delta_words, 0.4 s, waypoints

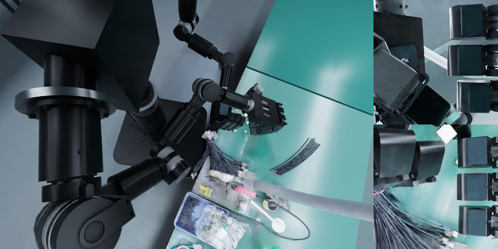R 271 719 283, -40 92 0, -66 -29 69, 26, tips -111 -68 128, -97 -97 125, -75 -117 125, -52 -136 120. L 259 717 268, 60 -70 -39, -60 -7 -80, 10, tips -113 71 127, -93 91 118, -64 104 118, -42 121 110. Base. Camera 920, 0 95 32, 100 0 0

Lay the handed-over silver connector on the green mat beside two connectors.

R left 1 up 2 near 1 tipaway 1 close 1t500499499m501502499r501502499 L up 1 tipaway 0 close 1t500499501i499501500m500500500r500501500 B500500500
